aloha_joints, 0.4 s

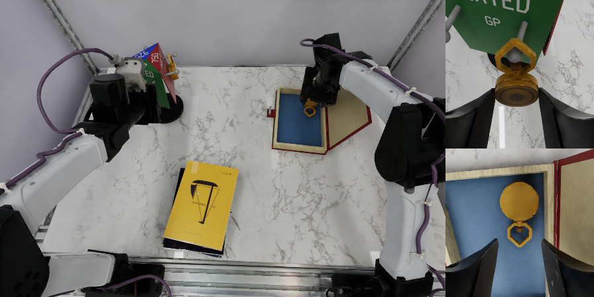R joints 12 133 113 -42 12 20, 531 -213 62, 49 -9 -86, -19 -98 0, 52. L joints -5 83 53 1 -3 -1, 424 278 165, 87 -3 -50, -3 -100 0, 51. Camera -3 24 704, 48 7 -87, 5 -100 -5
[-0.091, 1.447, 0.917, 0.011, -0.052, -0.010, 0.59, 0.202, 2.321, 1.975, -0.733, 0.209, 0.347, 0.59]

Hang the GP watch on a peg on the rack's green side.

[-0.093, 1.499, 0.919, 0.074, -0.057, -0.021, 0.44, 0.202, 2.321, 1.975, -0.733, 0.209, 0.347, 0.58]
